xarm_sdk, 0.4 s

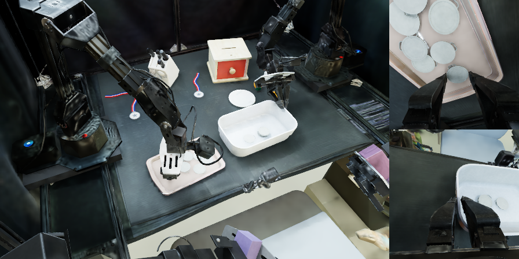R -144 -167 72, -86 8 -51, -3 98 20, 5. L -194 260 18, 3 2 -100, -91 40 -1, 36. Camera -635 377 680, 62 -28 -73, -41 -91 0
right.set_servo_cartesian([-143.6, -167.2, 72.1, 158.3, -56.6, -160.1])
right.set_gripper_position(68)
left.set_servo_cartesian([-193.8, 259.9, 18.1, -179.2, 1.8, -113.8])
left.set_gripper_position(488)

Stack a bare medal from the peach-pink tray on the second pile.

right.set_servo_cartesian([-143.6, -167.1, 72.1, 158.4, -56.7, -160.1])
right.set_gripper_position(12)
left.set_servo_cartesian([-192.5, 188.3, 91.3, -179.7, 0.2, -115.0])
left.set_gripper_position(343)
